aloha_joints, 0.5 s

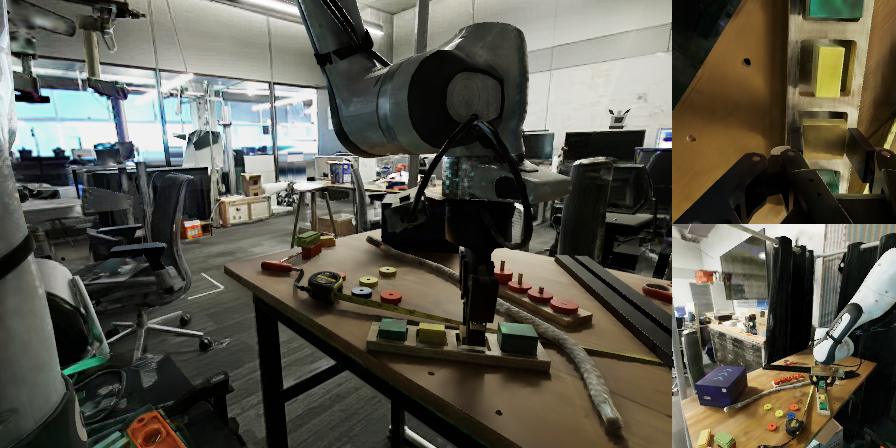R joints -2 7 -10 -144 0 151 42, 454 -98 31, -2 -1 -100, 81 59 -2, 32. Camera 62 -300 259, 63 75 -21, 76 -65 -2
[-0.037, 0.117, -0.166, -2.519, 0.004, 2.638, 0.733, 0.40]

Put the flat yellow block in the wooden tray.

[-0.057, 0.121, -0.155, -2.525, 0.041, 2.660, 0.698, 0.01]
